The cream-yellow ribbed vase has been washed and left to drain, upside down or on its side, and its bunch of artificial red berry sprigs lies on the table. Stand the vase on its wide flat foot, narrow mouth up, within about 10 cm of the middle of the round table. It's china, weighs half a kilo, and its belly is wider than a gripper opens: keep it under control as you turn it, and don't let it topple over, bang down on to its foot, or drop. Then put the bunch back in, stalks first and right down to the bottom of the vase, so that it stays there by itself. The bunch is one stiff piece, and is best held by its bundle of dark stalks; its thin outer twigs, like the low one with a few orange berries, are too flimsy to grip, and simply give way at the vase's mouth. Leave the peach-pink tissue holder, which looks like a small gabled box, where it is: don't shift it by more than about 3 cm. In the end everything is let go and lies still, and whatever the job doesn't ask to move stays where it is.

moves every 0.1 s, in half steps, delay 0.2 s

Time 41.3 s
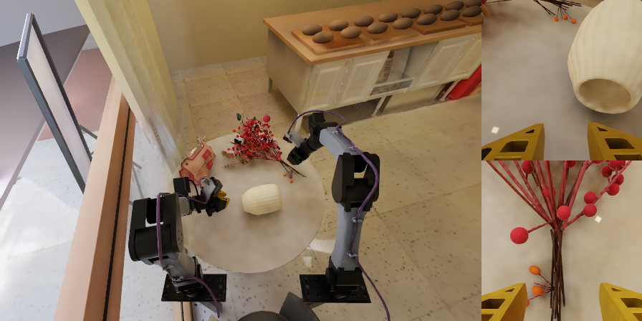C551 R551682404460587529561502579047 L481687357583538540549482415026

R499490497
R499490497
R501492498
hold
hold
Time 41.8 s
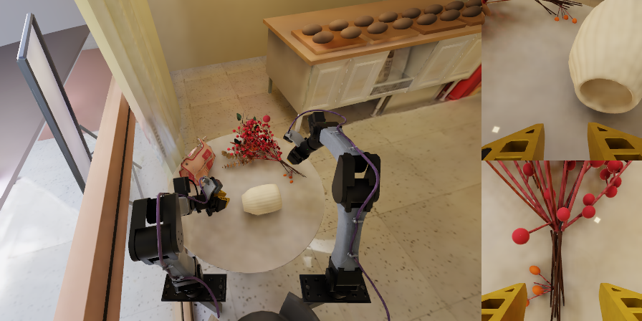C551 R551681404460587529561502579047 L481687357583538540549482415026

R501504498
R501504498
R501504498
R499504497
R501504498
R501504498
R501504498
R501504498
R501504498 L512510485502496494500
R501504498 L524522471502494490500
R501504498 L541528477502492488500
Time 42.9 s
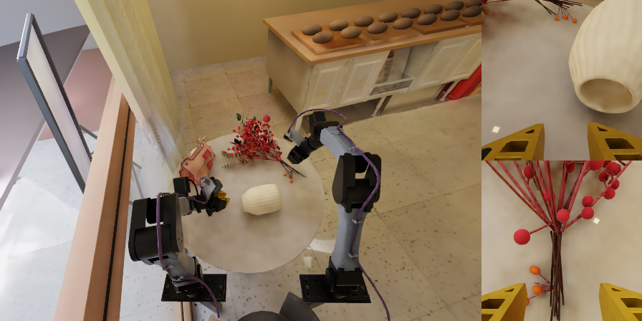C551 R551680404460587530561501579047 L481687357583538540549482415026

L549522502507492488500
L548510532512492492500
L542500542515490495500
L523490535516490498500
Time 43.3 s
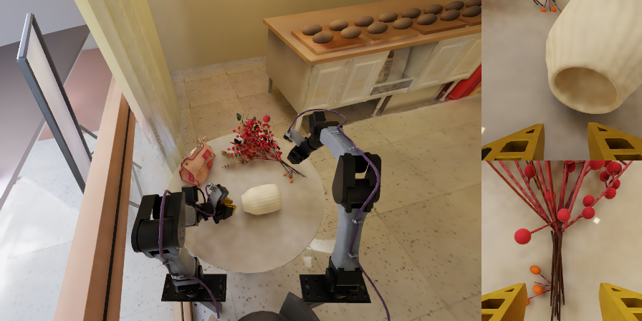C551 R551680403460587530561501579047 L489694352585536538548474416026

L514488529515490499500
L511492526513490499500
L514496520511494500500
L512496518511494500500
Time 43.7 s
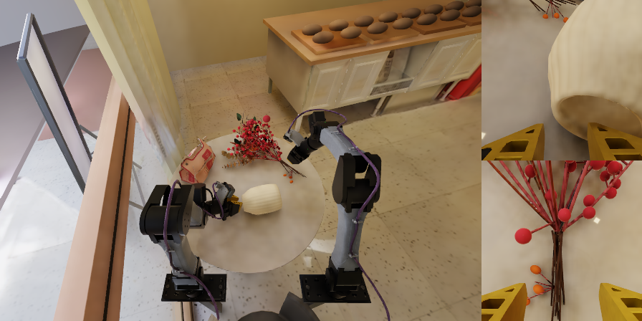C551 R551680403460587529561501579047 L494695356585534540549476416026

L508492518511494500500
L510490519513496499500
L510490519511496498500
L509488521513496499500
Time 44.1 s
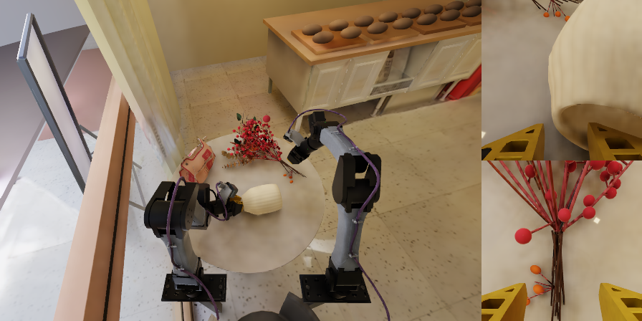C551 R551680403460587530561501579047 L496696357584535541550475417026

L507486522513496499500
L507484520513496499500
L508484518513496499495
L509486516513498499495
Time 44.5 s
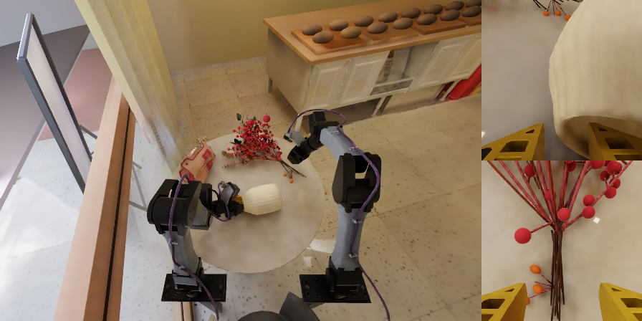C551 R551680403460587530561501579047 L498697358584535541551475418026

L506486517513498499495
L504484517513496499500
L505484515513496501500
L505484515513496501500
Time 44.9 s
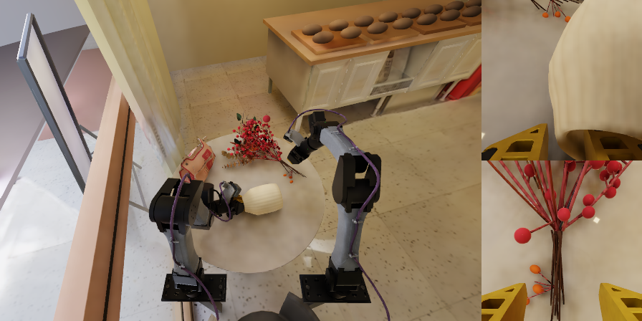C551 R551680403460587530561501579047 L499697359584534541550475417020

L503486514511496500500
L501486513511496500500
L501486515511496500500
L499486514511496500500
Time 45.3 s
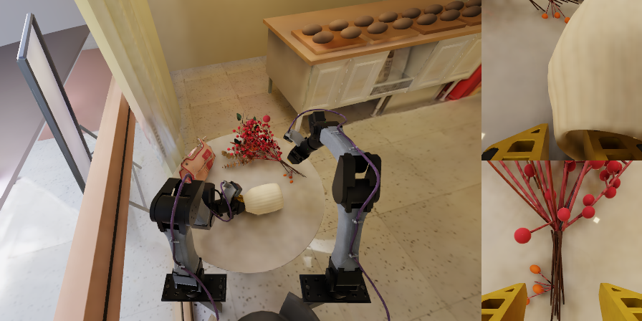C551 R551680403460587530561501579047 L500697359584534541550475417019

L499486514511496500480
L499486513511496500480
L498492510510498502487
L493502506506496502489
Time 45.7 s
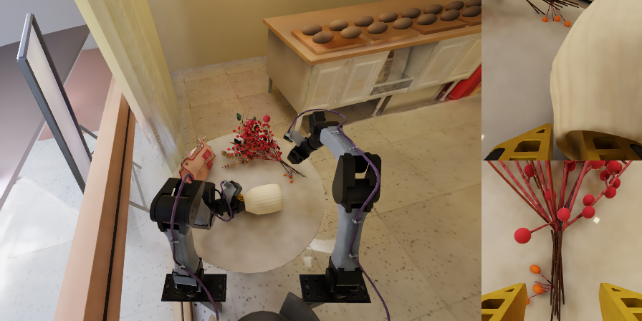C551 R551680403460587530561501579047 L501697359585533542550475417014

L492506503502496505490
L491510501500496504491
L494512500499496504492
L494512500498496506492
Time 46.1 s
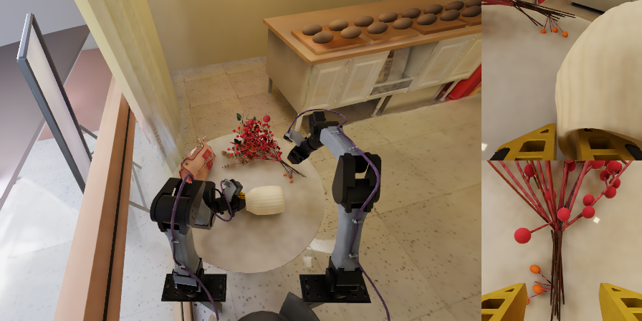C551 R551680403460587530561501579047 L502694360586530542549478416009

L494512500498496506492
L494514500498496506492
L494514500496496505492
L494514498496496505492
L494514498496496505492
L494514498497496503492
L494514498497496503492
L494512498497496503492
L494514498496496505492
L494514498497496503492
L494512498497496503492
L494512498497496503492
L494514498495496502492
L494494500495498507492
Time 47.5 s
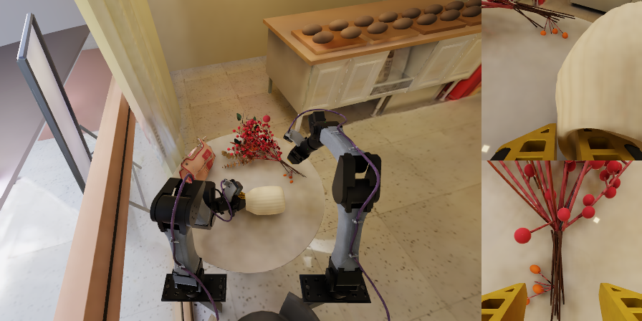C551 R551680403460587530561501579047 L502694360586529542549480415009

L493476502498500510492
L493452508501502520492
L494434510501508524492
L497416514503514531492
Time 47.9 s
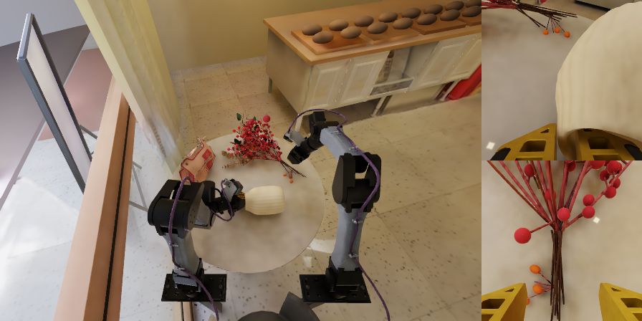C551 R551680403460587530561501579047 L501693360585531543550482415009

L501402513505520532492
L505400510507524533492
L509402505507526533492
L512404502507528533492
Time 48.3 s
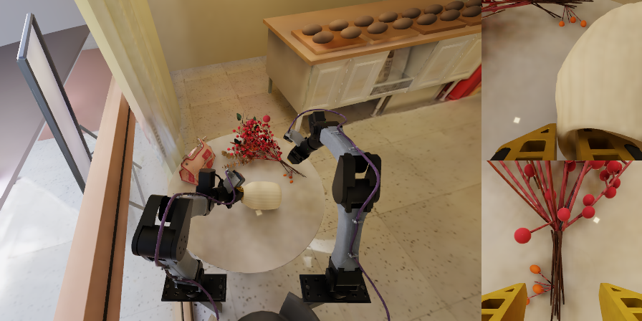C551 R551680403460587530561501579047 L497687364575548545554495416009

L513406501507528533492
L512408502508526533492
L513410505508524533492
L516414508507524531492
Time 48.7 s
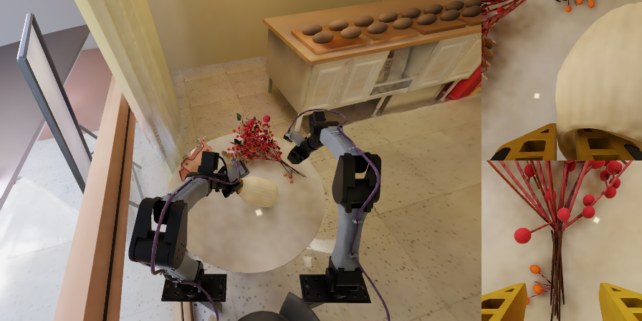C551 R551680403460587530561501579047 L495678369561568540545512411009

L521418512508524529492
L526422515507522526492
L528422515510520525492
L532424517510520523492
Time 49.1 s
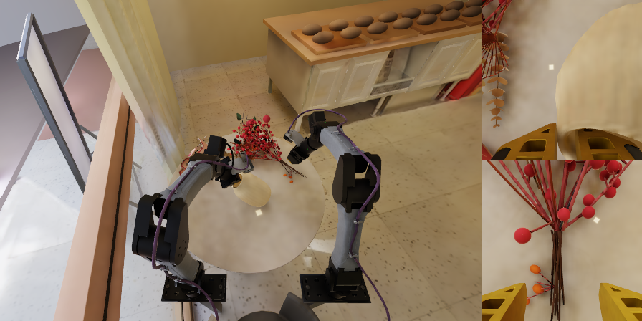C551 R551680403460587530561501579047 L492672372542583537530526408008

L533426519513518522492
L538428523513518522492
L542428525515516521492
L546430524516516519492
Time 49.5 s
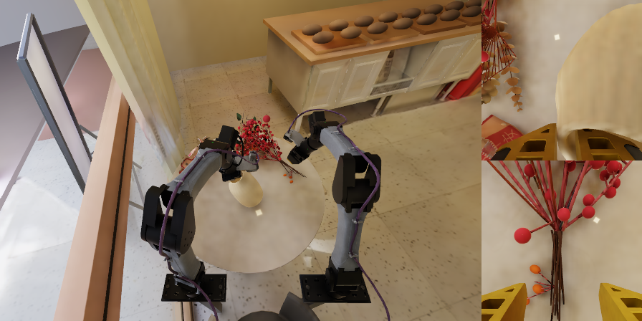C551 R551680403460587530561501579047 L491669374520592534512532406008

L547432523517514517492
L550436521519514516492
L550442521520512514492
L547446518517508505492
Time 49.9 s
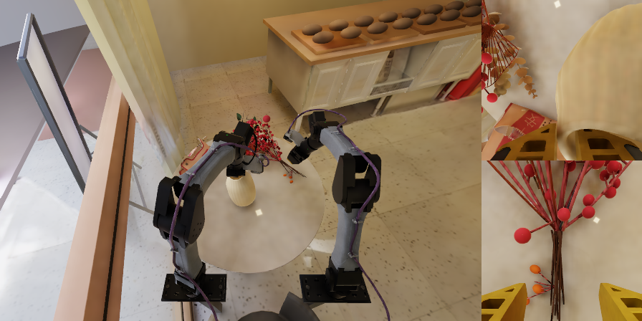C551 R551680403460587530561501579047 L491668376501594534495534406008

L545450517516506502492
L542452519517506500492
L547454518518506503492
L545452516517504494492
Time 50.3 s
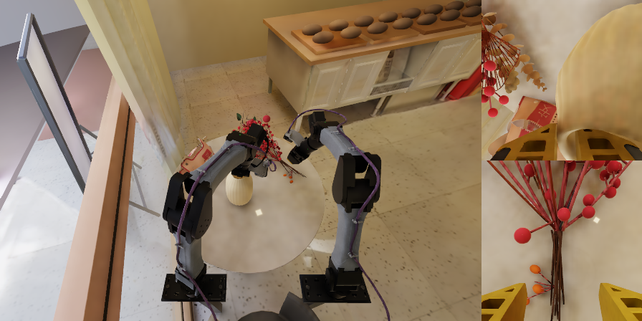C551 R551680403460587530561501579047 L494669377485591538480535408008

L540450513515500484492
L534448511513498477492
L534446513514496475492
L534448511512498475492
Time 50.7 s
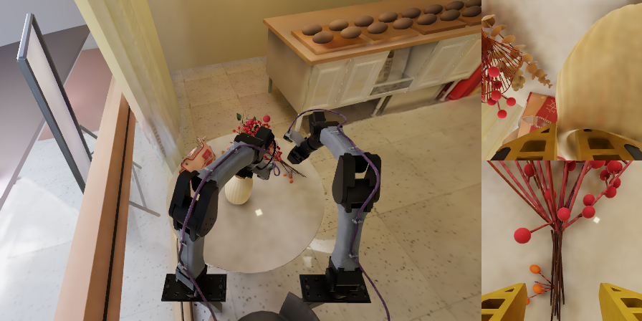C551 R551681403460587529561501579047 L495669378478589541473534410008

L536448512512498475492
L535452509510498474492
L531464503507498477492
L523478496503498482492
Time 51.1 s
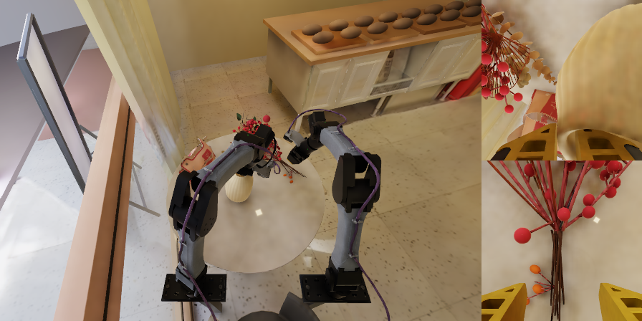C551 R551681403460587529561501579047 L496667379479588543474537411008

L516486493501500487492
L508486495502500490492
L505484498504500495492
L500484500
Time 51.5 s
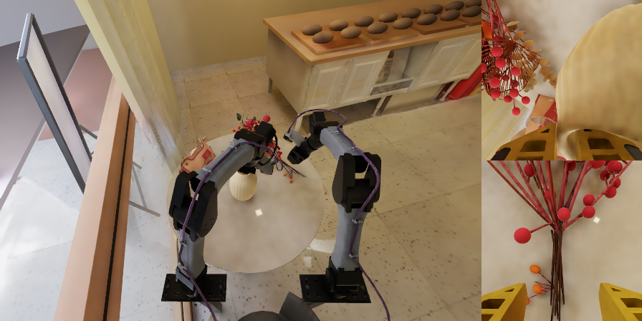C551 R551681403460587529561501579047 L499665379484589543477539411008

L499488502
L499494502
hold
hold
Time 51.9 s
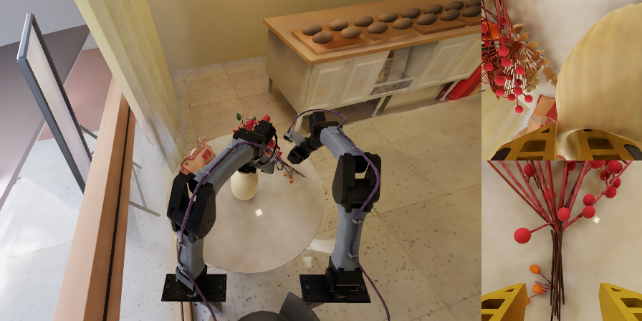C551 R551681403460587529561501579047 L499663379486589544478541411008

hold
L499510502
L500520500
L500528500503500499492
L498534499
L498536499
L500532504
L502528507
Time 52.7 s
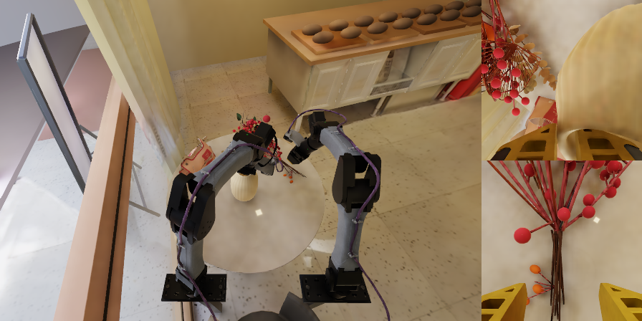C551 R551681403460587529561501579047 L499665378486589544478540411008

L503526508
L502526505
L500526504
L501526503
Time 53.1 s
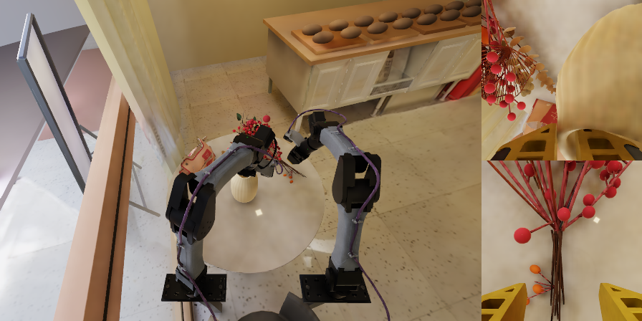C551 R551681403460587529561501579047 L499668378486589544478541411008

L501522503
L501518503
L500516504
L499516502
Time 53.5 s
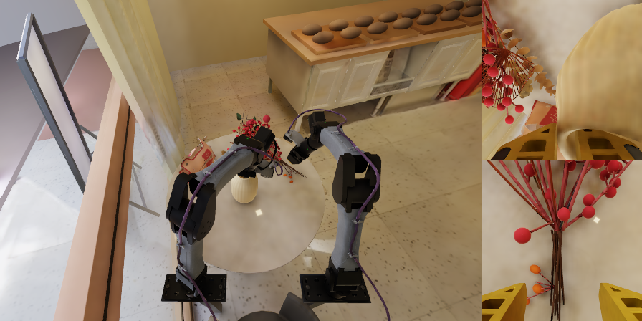C551 R551681403460587529561501579047 L499669378486589544478541411008

L499514502
L499508502
L499506502
L499506502
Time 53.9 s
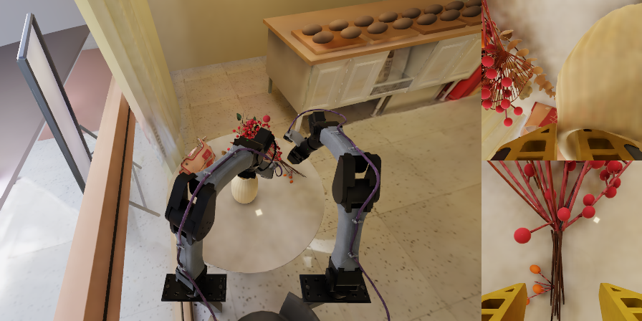C551 R551681403460587529561501579047 L499670378487588545478542412008

L499506502
L498506499
L498506499
L498506499
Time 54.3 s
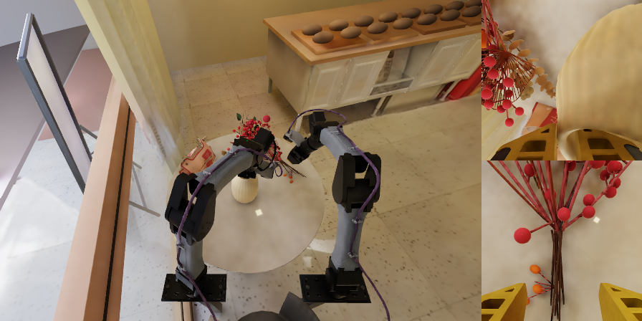C551 R551681403460587529561501579047 L500670379487588546478543412008

L498506499
L498506499
L498506499
L498506499
R490520505500502500500 L497504501499500502514
R479542511500504500500 L499500502499500502505
R467568519 L499498502499500502507
R462590522500506500500 L499500497
R475574516498508499500 L503502497
R484560519501508498500 L503496493
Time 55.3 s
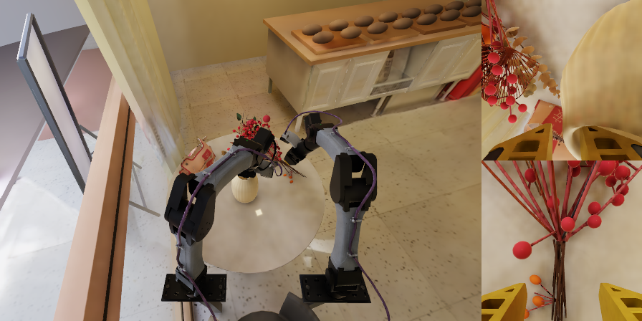C551 R547685405460587529560501580047 L499669379486587547478544413015

R488544525504508500500 L505490491
R488542525506508500500 L506480485496500500506
R486546520504506500500 L507472481496500500506
R490534513 L500456461494500500500
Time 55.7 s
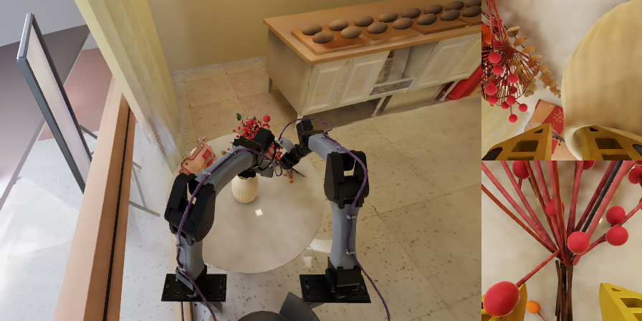C551 R543694407460587529561502579047 L499669380486587548479545413017

R495524509 L489446444491502501500
R500514504500504500460 L481448439493498484500
R501512503500504500460 L474460440492494471500
R502514501500504500474 L471486442490494460500
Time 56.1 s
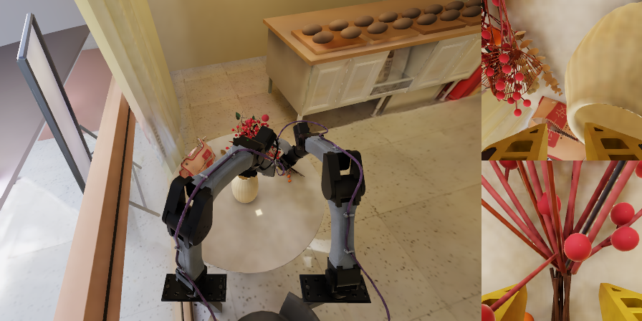C551 R542698408460587530562501579047 L500665378487586549479546414021

R502514501500504500485 L475508447487494452500
R503512499500504500485 L486514458489494446500
R501512496498502499485 L499510465493496441500
R502512494 L504504467494498438500
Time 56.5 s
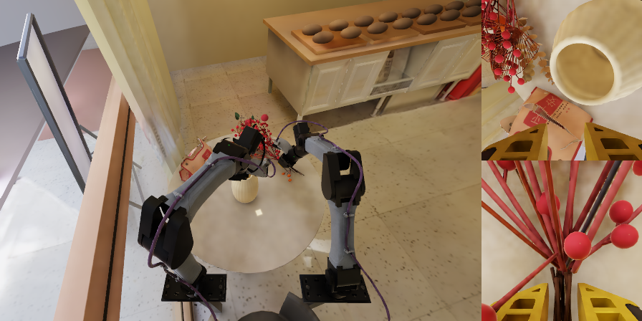C551 R541698409460586531563501578016 L493658369498586551492551414021

R502512494 L506500468497498437500
R502512494 L507496471498498435508
R502512494 L510496469498500435508
R502512494 L509496471498500435513
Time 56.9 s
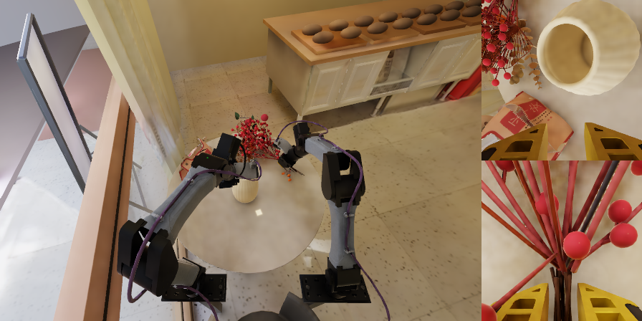C551 R541698410460586532563501577016 L488658364516583553511552415023

R502512494 L509494471498502433510
R502512494 L510492469500502434514
R502512494 L510488469500504434509
R502512494 L512486470503506432513
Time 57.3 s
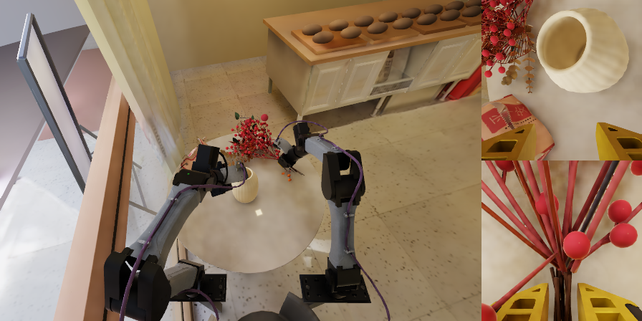C551 R541698410460586532563501577016 L483659359533575557530549418040

R502512494 L511484472503506432509
R502512494 L510484469503506432514
R502512494 L510480469505506433510
R502512494 L508478469505508431514
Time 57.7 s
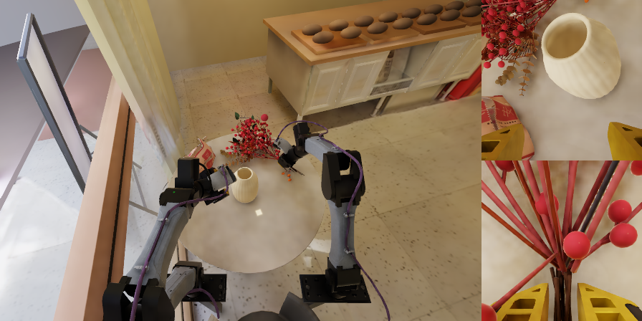C551 R541698410460586532563501577016 L479659355548562562548540422056

R502512494 L506478468507508432509
R502512494 L504476467507510432513
R502512494 L505474465508510435509
R502512494 L504472467509512437513
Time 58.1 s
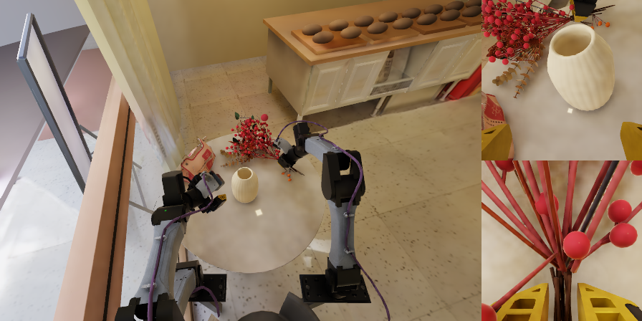C551 R541698410460586532563501577016 L474660351558545568563527428074

R503512493 L506472468507512443509
R503512493 L507472471506514451505
R503512493 L510472474506516462500
R503512493 L509476476506516468500
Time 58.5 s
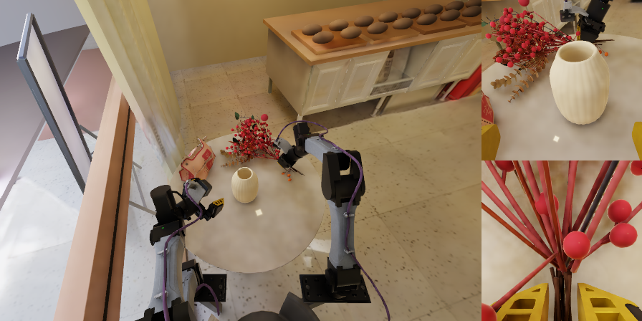C551 R541698410460586532563501577016 L471660348563526573572513432088

R503512493 L508482475504516474500
R503512493 L504488474501514475500
R503512493 L502488473501514477500
R503512493 L507492477501514481500
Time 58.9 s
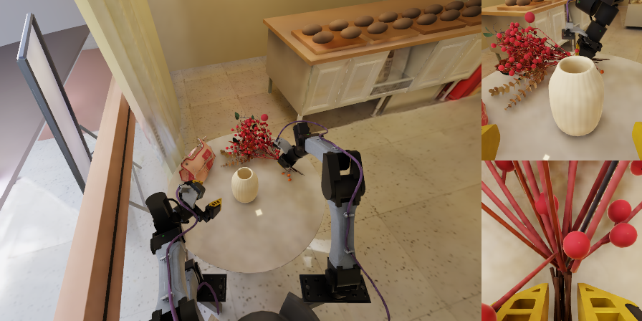C551 R541698410460586532563501577016 L470658346566515574574505433088

R503512493 L512492481499516487500
R503512493 L515494484499516491500
R503512493 L514496486498514493500
R503512493 L511498487498514493500
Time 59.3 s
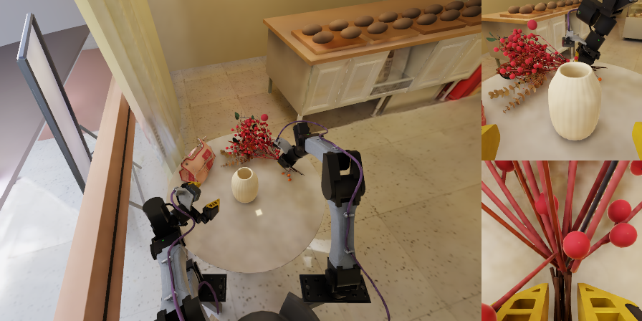C551 R541698410460586532564501577016 L469657345566510574574502433088

R503512493 L511500487497514492500
R503512493 L511502489496512494500
R503512493 L510502491497508497500
R503512493 L507502494497506497500
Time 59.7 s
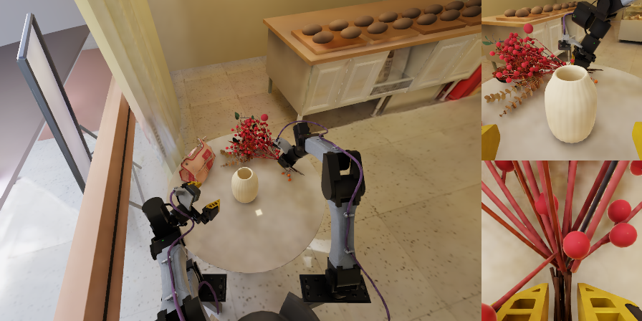C551 R541698410460586532564501577016 L469656344569508572572502431088

R503512493 L503504497
R503512493 L501504498
R503512493 L499504502
R503512493 L499504502
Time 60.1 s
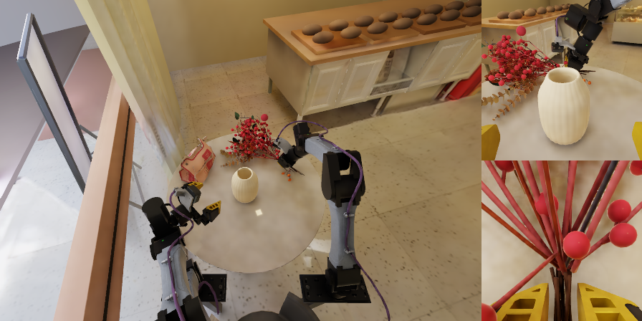C551 R541698410460586532564501577016 L470655343571508570570502429088

R503512493 L497504501
R503512493
R503512493
R503512493
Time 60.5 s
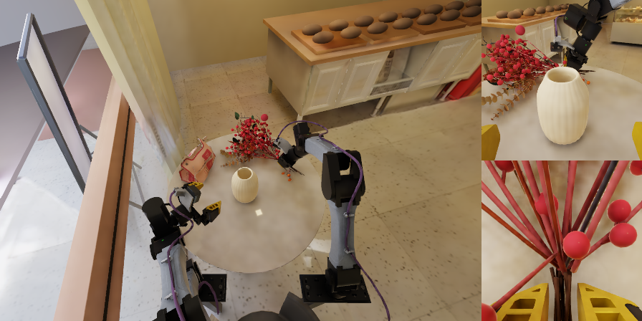C551 R541698410460586532564501577016 L471656343572508569570501428088

R503512493
R503512493
R503512493
R503512493
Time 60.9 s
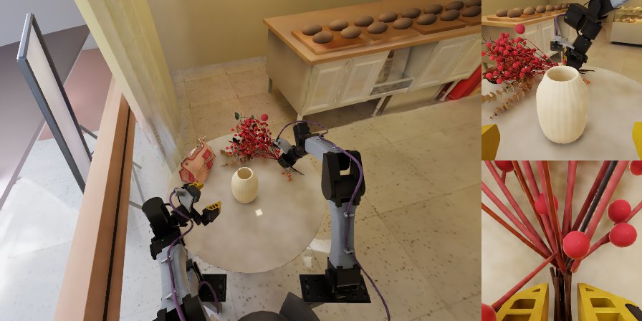C551 R541698410460586532564501577016 L471656343571508569570500428088

R503512493
R503490493498498499490
R504468491501498503490
R500430489507498509490
R501394487513498516490
R498348484520498525490
R493350491520498525490
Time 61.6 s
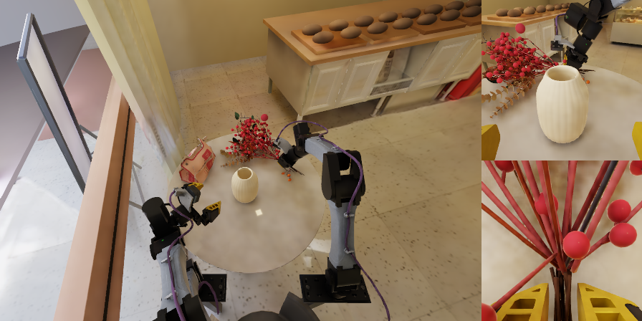C551 R541698409460586532564501577016 L470656343571508570570499428088

R493358502521498523490
R492336503528498528490
R489314496529496535490
R491326495528496532490
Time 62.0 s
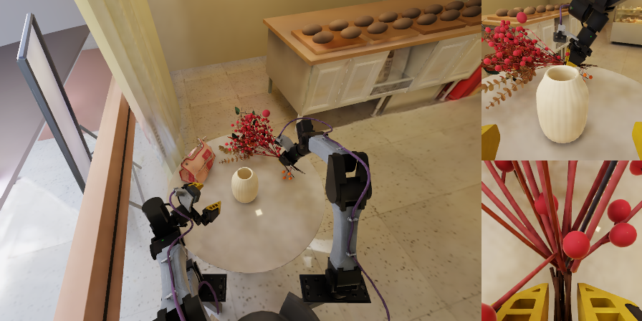C551 R541690407456583534564502577016 L470656343571508570570499428088

R493346497526496527490
R488336491527496530490
R482316485529496535490
R486328486529496531490
